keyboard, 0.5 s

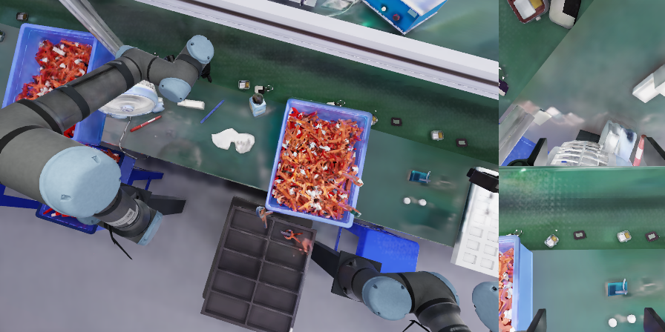R 572 586 64, 12 88 46, 96 2 -29, 88. L -306 893 460, -55 83 8, 38 34 -86, 87. Camera 1008, 0 99 15, 100 0 0

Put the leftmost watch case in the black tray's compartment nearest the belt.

L> d36 f48 w112 k4 q18 l17
